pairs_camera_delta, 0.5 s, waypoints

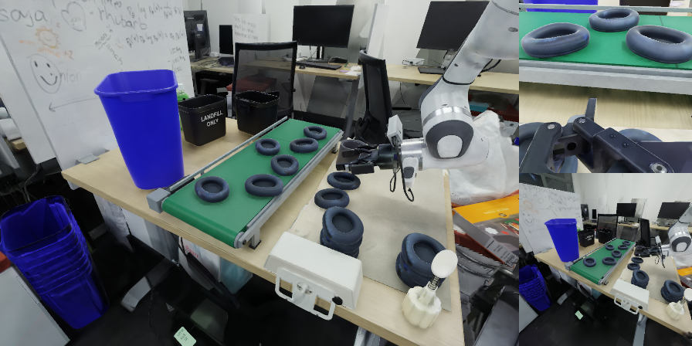R 246 -39 797, -86 4 51, 43 -48 77, 89. Camera 465, 0 -85 -53

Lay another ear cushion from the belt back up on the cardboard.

position x=-51 y=-9 z=-59 rotation rx=-1.7 ry=+0.7 rz=-10.3
